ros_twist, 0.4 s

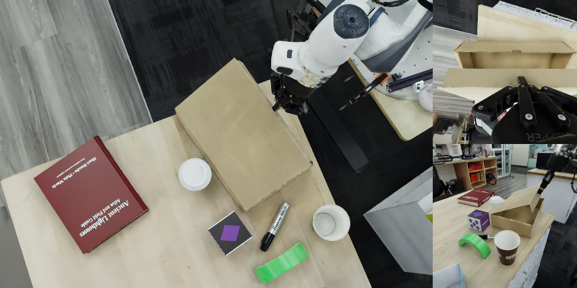R 470 96 178, 34 2 -94, -4 100 0, 0. Camera 770 309 1350, -11 -18 -98, -85 52 0

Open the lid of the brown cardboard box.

twist: {linear: {x: 0.037, y: 0.003, z: 0.060}, angular: {x: 0.00, y: 0.00, z: 0.00}}
gripper: {position: 0.000}
